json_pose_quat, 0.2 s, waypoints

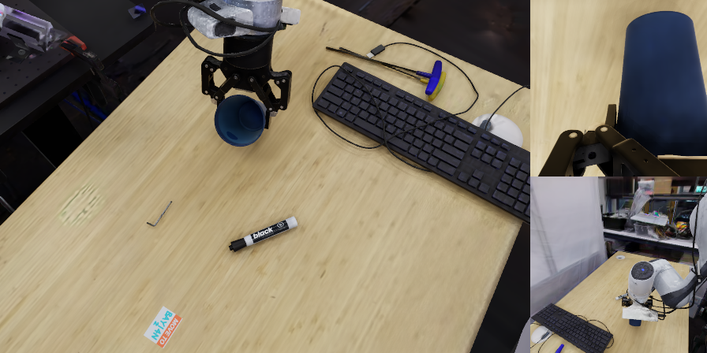R 509 216 88, 16 -33 -93, 90 44 0, 79. Camera 819 -70 696, -31 33 -89, 75 66 -1
{"arm": {"position": [0.509, 0.216, 0.088], "rotation": [0.156, 0.518, 0.835, -0.099], "gripper": 0.079}}

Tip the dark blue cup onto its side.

{"arm": {"position": [0.527, 0.205, 0.086], "rotation": [0.057, 0.536, 0.841, -0.043], "gripper": 0.039}}
